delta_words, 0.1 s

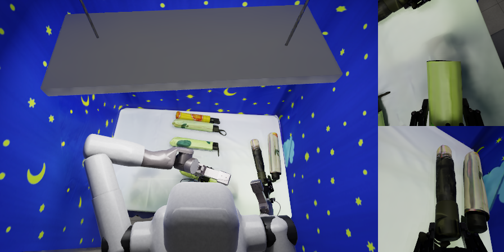R 373 1106 270, 21 50 84, 88 -46 6, 42. L 99 1032 263, 43 90 -5, -36 13 -92, 55. Camera 1142, -1 88 47, 100 1 0

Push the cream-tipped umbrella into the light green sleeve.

R left 4 up 4 near 1 tipnear 1 ccw 1 tipright 11 close 16 L left 28 up 4 away 60 tipaway 5 cw 4 tipright 1 close 13
